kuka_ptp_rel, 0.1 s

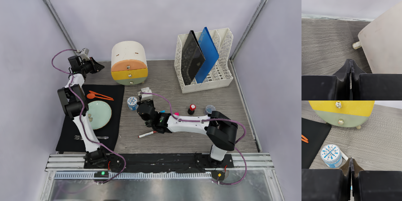R joints 67 99 63 16 51 14, 296 71 181, 94 25 -22, 26 -97 2, 0. L joints 18 131 101 3 45 -13, 597 365 119, 81 -48 -33, -27 -81 52, 0. Camera -160 8 963, 50 3 -87, 0 -100 -3

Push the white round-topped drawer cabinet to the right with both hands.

L: PTP_REL {A1 0.02, A2 3.33, A3 4.64, A4 1.34, A5 1.36, A6 -8.16}
